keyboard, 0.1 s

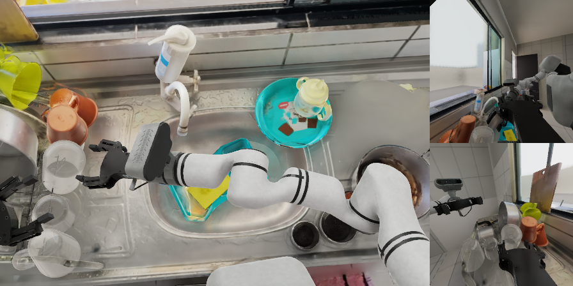R -243 712 214, -91 38 16, 23 13 97, 62. L -274 578 115, 87 -6 49, 49 0 -87, 62. Camera 928, 0 94 34, 100 0 0

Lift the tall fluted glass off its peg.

R> a3 f4 w1
